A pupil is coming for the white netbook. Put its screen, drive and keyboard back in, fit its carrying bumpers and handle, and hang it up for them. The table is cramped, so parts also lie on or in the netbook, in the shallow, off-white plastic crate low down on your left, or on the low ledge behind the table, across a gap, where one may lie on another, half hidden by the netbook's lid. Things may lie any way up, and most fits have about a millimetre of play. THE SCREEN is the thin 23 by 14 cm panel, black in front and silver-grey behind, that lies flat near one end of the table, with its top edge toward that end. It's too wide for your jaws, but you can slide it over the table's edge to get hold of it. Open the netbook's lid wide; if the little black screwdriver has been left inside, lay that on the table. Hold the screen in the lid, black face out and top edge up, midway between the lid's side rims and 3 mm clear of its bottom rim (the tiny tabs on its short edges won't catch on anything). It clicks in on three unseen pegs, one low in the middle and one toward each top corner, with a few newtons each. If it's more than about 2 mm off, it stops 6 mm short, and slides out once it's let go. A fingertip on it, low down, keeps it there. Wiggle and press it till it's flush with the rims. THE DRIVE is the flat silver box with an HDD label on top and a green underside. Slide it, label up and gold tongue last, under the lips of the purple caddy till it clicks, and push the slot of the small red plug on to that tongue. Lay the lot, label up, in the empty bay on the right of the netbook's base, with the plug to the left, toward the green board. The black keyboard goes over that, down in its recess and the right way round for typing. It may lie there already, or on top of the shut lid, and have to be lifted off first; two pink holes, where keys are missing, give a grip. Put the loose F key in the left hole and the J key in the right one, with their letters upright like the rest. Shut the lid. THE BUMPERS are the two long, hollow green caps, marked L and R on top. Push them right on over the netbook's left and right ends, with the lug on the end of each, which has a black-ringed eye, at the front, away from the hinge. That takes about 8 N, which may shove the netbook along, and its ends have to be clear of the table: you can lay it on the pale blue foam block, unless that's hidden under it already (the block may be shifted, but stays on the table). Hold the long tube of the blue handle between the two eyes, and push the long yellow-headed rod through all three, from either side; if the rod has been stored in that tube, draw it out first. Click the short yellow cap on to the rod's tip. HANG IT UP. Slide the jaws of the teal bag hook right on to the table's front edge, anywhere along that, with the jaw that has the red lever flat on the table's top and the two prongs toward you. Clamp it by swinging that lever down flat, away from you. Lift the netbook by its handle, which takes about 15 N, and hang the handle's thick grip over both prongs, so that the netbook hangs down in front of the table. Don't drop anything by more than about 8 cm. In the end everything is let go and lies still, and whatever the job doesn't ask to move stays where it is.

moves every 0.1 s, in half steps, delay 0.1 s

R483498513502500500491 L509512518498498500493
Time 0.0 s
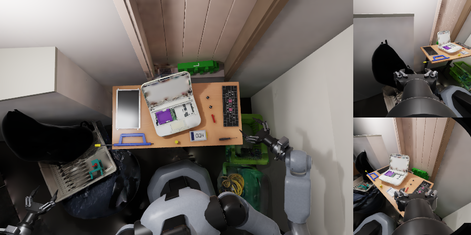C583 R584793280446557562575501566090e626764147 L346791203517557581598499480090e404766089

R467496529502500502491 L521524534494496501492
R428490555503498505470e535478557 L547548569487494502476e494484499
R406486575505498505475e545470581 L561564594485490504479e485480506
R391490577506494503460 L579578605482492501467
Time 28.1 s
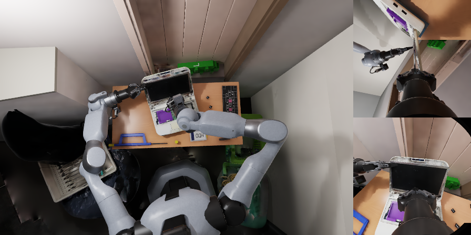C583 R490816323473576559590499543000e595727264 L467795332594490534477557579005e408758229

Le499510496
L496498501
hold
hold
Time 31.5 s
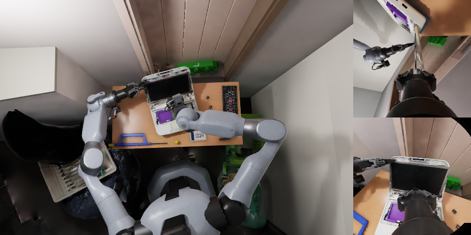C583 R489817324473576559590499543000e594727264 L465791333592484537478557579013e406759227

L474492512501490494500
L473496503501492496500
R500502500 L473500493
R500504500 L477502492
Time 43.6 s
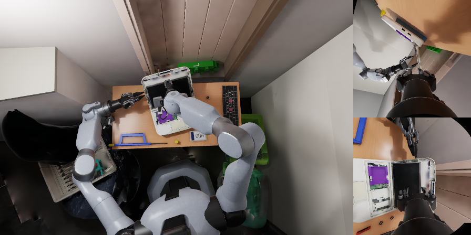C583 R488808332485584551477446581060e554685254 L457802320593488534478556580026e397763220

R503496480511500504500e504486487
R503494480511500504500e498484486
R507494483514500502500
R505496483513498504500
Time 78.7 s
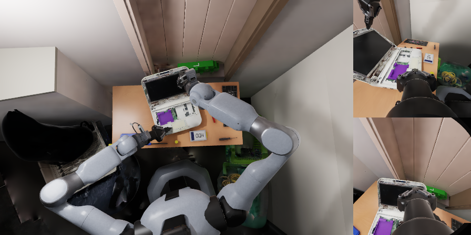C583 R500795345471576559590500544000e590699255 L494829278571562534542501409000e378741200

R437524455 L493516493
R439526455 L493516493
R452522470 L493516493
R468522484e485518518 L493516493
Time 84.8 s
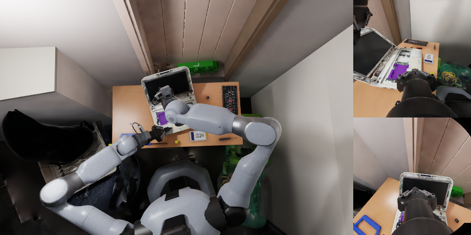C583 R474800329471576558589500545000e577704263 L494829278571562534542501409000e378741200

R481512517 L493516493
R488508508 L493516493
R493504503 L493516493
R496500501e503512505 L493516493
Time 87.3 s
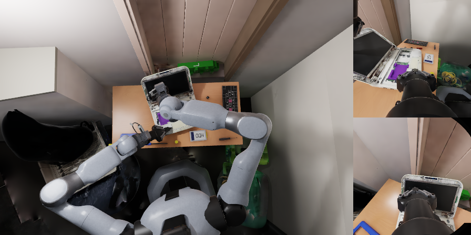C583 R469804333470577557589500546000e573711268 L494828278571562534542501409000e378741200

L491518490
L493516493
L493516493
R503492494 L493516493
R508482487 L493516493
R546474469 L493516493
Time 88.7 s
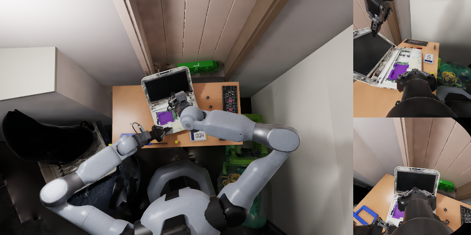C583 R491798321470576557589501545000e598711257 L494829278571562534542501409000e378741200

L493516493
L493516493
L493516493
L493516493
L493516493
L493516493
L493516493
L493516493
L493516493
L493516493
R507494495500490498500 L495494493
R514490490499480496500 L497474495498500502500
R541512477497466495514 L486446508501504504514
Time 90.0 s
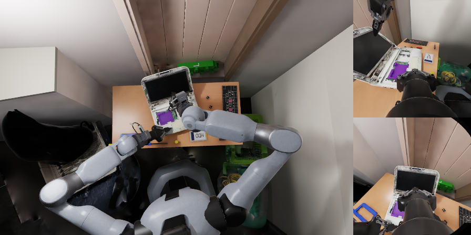C583 R493797321469577556587499550000e601712255 L493828277570563533543500410000e378740200

R567536467497454495512 L479422525503506505509
R585552452493454495533 L474440532503504507527
R583546443493456495525e578532426 L473470528503502507520
R580542437495458495539e568526424 L476488520501502506536
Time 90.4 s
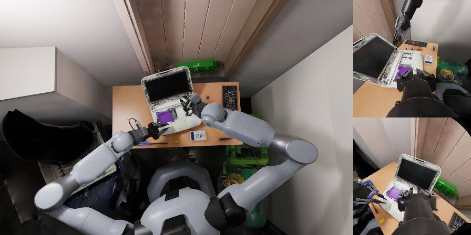C583 R506804313456579542566497575024e617720243 L489819280569566531540502408020e377734198

R583542431495458493527 L477490518501504506525
R581544417495458495534 L477490518501504506537
R580542410495458495522 L474490520499504506526
R578544400495456495513e550590409 L465488524498506510531
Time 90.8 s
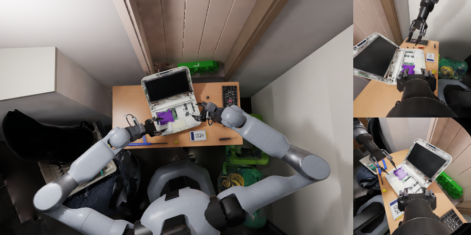C583 R523813297449583524538496593065e630730226 L484818283567569529537503407061e378731199

R576540399494454497500 L454484533500506512519
R569542396494456497500 L453504537500506512511
R566542398494456497500 L456528533500506512500
R538556430496466497500 L477536518499502508500
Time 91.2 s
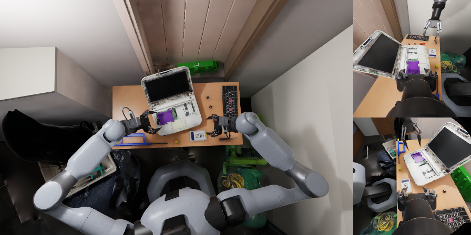C583 R540822276449586503504499600074e638750209 L476818288562575524532505405085e380728201

R520572467498480498500 L493530507
R511562486498490498500 L502518500
R507544493496494497500 L502506500
R504520499e500476514 L504498503
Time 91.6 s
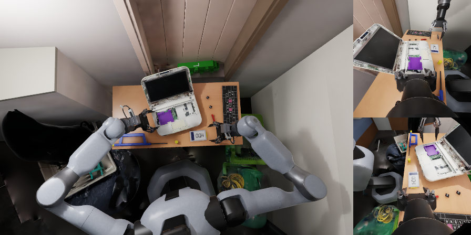C583 R544835269450586495490500599074e638754206 L473824289560576524532505405085e381729203

R504508499 L504496501
L504496501
L502496500
hold
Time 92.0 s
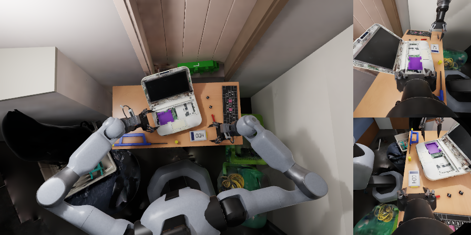C583 R544836268450587494489501599074e638751207 L474823289560576524532505405085e381729203

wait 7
L504502501
L508506501500502500500
L512508502
L506508501
L506508501
L508510501
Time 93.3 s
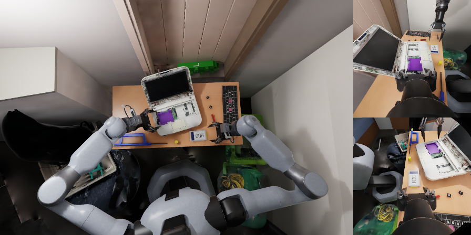C583 R544836269450587494489501599074e638751207 L475824290561576524531505405085e382730205

L510512500500502500500
L506508499
L504508501
L506510501
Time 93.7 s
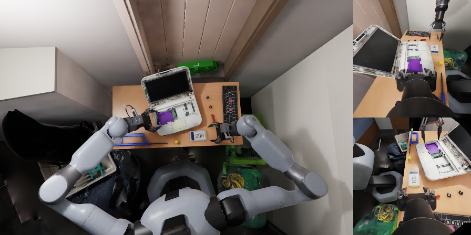C583 R544836269450587494489501599074e638751207 L477825290561576523530505405085e382730206

L510512502
L506508501
L506508501
L506510503
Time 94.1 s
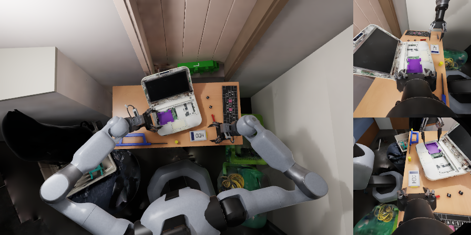C583 R544836269450587494489501599074e638751207 L478826290561576523530505405085e383731207

L508512501
L504510501
L504510501
L502512500
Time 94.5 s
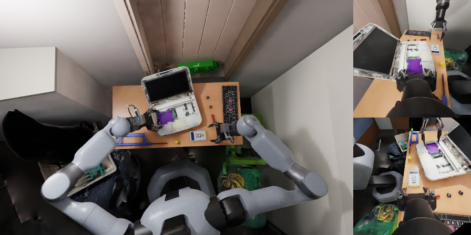C583 R544836269450587494489501599074e638751207 L479827290561576523530505405085e384731208

L502512500
L500514500
L500514500
L498514498
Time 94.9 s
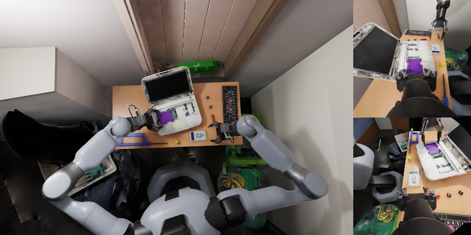C583 R544836269450587494489501599074e638751207 L480829291561576523530505405086e384732208

L498512500
L500500500
hold
hold
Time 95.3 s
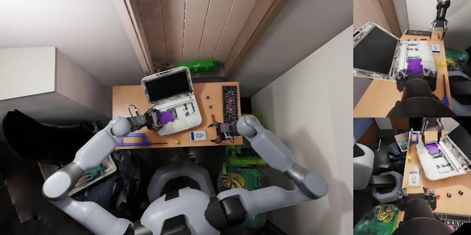C583 R544836269450587494489501599074e638751207 L480829291561576523530505405087e384732208

hold
R496500499
R492502499
R492506497
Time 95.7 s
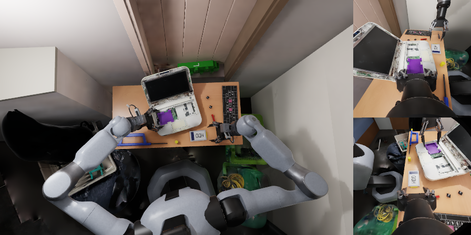C583 R544836269450586495490500599074e638751208 L480829291561576523530505405087e384732209

R491506494
R491504494500500502500
R491504494e500498500
R489504494
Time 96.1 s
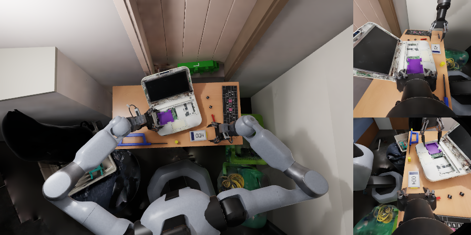C583 R542837269450586495490500599074e638749209 L480829291561576523530505405087e384732209

R489504494
R491504494
R493506495
R493508495
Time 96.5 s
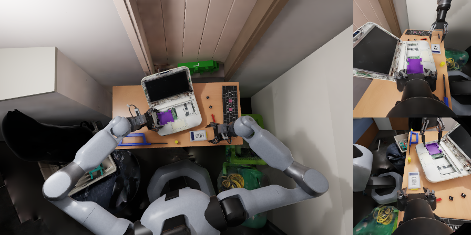C583 R540838268449586495490500599074e637748211 L480829291561576523530505405087e384732209

R492508497
R495508495
R497510495
R499508496
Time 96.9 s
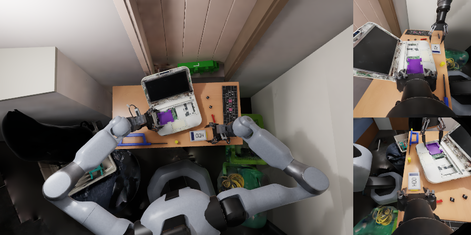C583 R539839268449586495490500599074e637746212 L480829291561576523530505405087e384732209

R501508496
R500510498
R500510498
R500510498
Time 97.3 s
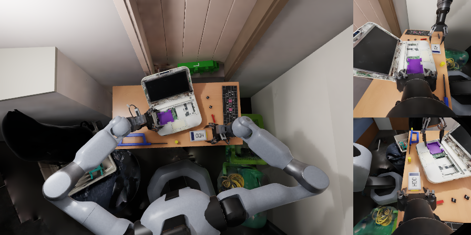C583 R539840268449586495490500599074e637744214 L480829291561576523530505405087e384732209

R500510498
R502512498
R503514496
R500500500500500500500
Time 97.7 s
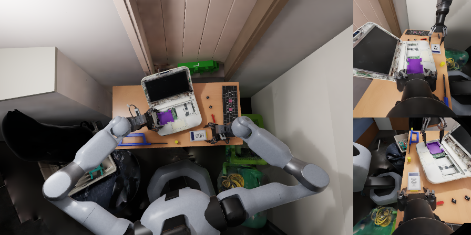C583 R538841268449586495489499599074e636742215 L480829291561576523530505405087e384732209

R500500500
hold
hold
hold
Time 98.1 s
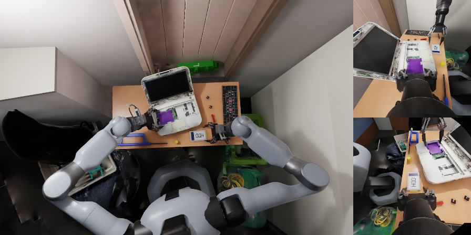C583 R538841269449586495489499599074e636742216 L480829291561576523530505405087e384732209

R503500496 L496498499
R507500493 L494496497
R508500491498500498500 L494496499
R508498491 L496498501
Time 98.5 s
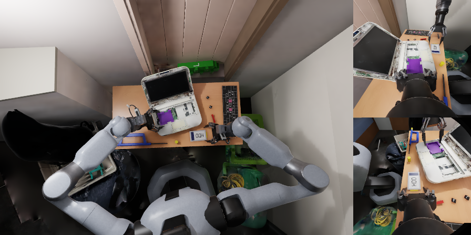C583 R539841268449586495490500599074e637744214 L480828290561576523530505405087e384732208

R505498493498500498460 L498498502502500500460
R500500498500502500460 L498498502502500500460
R499502496500500500460 L496498501500500500460
R501502496500500500460 L498500500500500500460
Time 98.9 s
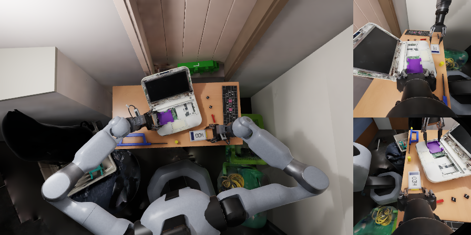C583 R540841268449586495490500600059e637745213 L479828290561576523530505405071e384732208

R501502496498500500460 L498500500500500500460
R501502496498500500460 L500498500500500500460
R501502496
R501502496
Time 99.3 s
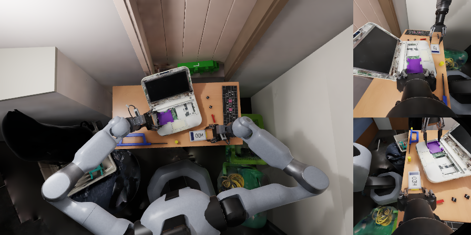C583 R539841268449586495490500599059e637745213 L479828290561576523530505405071e384732208

R503502496
R503502496
hold
hold
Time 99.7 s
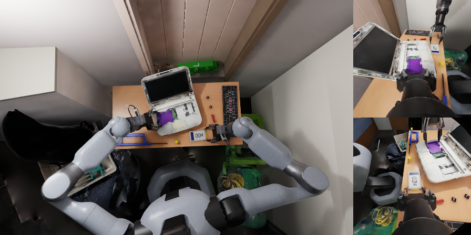C583 R539841268449586495490500600059e637746212 L479828290561576523529505405071e383731207

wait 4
R502492498 L500480500
R502484498 L500460500
R486450498 L472446485502506498490
R470420497504498503490 L441444467502510498490
R437406510509500506490 L406474455502510500490
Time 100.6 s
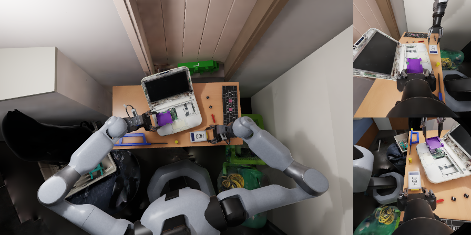C583 R539835266450586494490502600059e637746212 L476820287562576521526505404071e381728203

R417410522511504506490 L398500444502514500490
R396438525510500502490 L391518437500514500490
R384470523505498497490 L390516441500512498490
R385498511501494494490 L407514452500510498490
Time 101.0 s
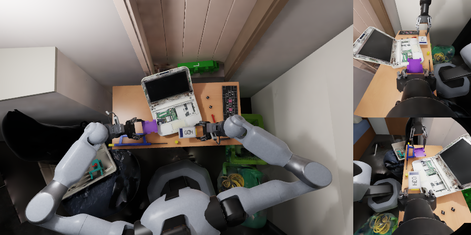C583 R517820271448585500493496600059e629729227 L453819273565575514514506401071e373727187

R379506508501494496490 L424512460500508500490
R384506502 L473506481
R390504501502496498490 L508504499e498510500
R419506500 L518502501e501508506
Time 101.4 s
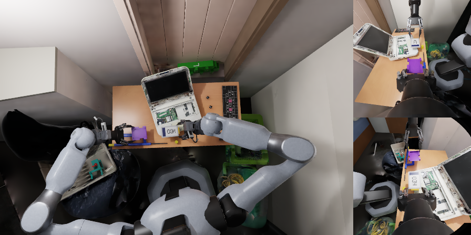C583 R497821272449586499491496599059e611713247 L444821269565575512511506401071e371728180

R439504500e430472541 L510502500
R465502500e452470522
R481500503
R491498505
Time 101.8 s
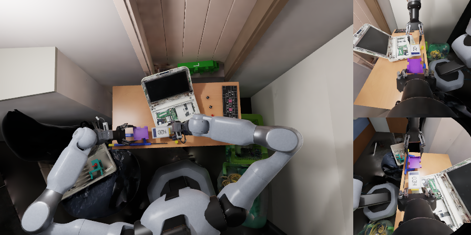C583 R487823272450587499490495599059e598709255 L446821269565575511511506401071e371729181

R493496503
R496496501
R496496501
R496496501
R496496501
R498498502
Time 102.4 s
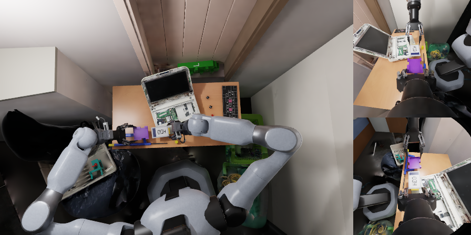C583 R486823272450586499490495599059e597708256 L446821269565575511511506401071e371729181

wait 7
R494498501
R487498502
R485498504
R485500504e470480507
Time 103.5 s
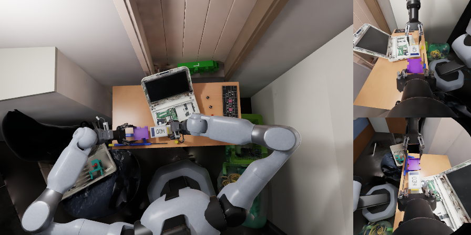C583 R484822272449586499490495599059e596707256 L446821269565575511511506401071e371729181

R491500503e477480504
hold
R504502501
hold
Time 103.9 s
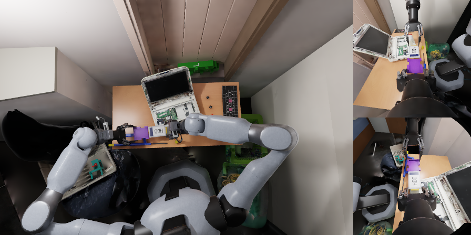C583 R483822273449586499490495599059e593706257 L446821269565575511511506401071e371729181

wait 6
R498500500 L504500501
R494500499 L506500501
R492502499 L508500499
R490502498e479484503 L511500498
R492500499e477482502 L511500498
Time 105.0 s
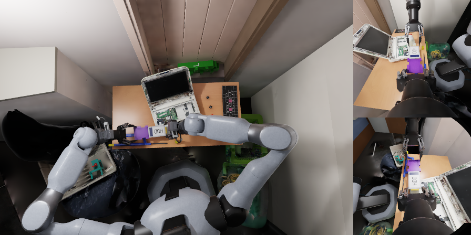C583 R482822272449586499490495599059e592705257 L447821269565575511511506401071e371729181

R492500499 L510500500
R494500499 L506500501
hold
hold
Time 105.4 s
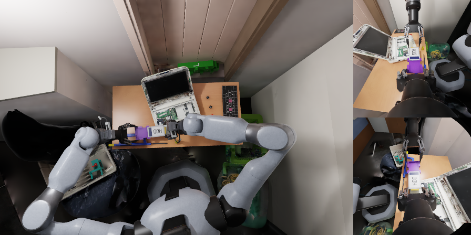C583 R481822272450586499490495599059e589703258 L448821269565575511511506401071e371729182

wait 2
R492500499 L508500499
R486500498 L516500501
R482500497 L520500501
R482500497 L520500501
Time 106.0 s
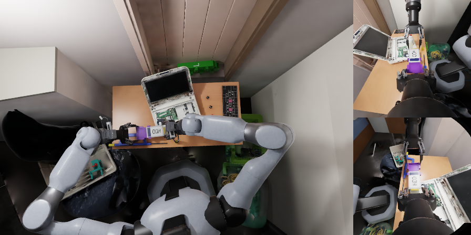C583 R478822272449586499490495599059e587703259 L451821269565575511511506401071e371729183

R482500497e475488506 L520500501
R482500497e473486505 L520500501
R486500500 L518498501
R486500500 L516498501
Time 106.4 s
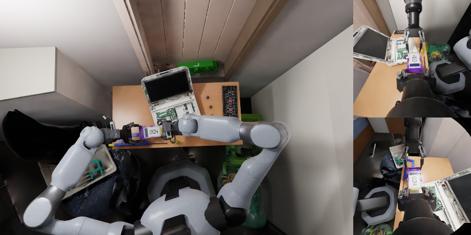C583 R475822272450586499490495599059e583702260 L454821270565575511511505401071e372729184

R488498498 L516498499
R488498498 L516496499500502498490
R490498498 L512494500501502496490
R490498498 L510494502
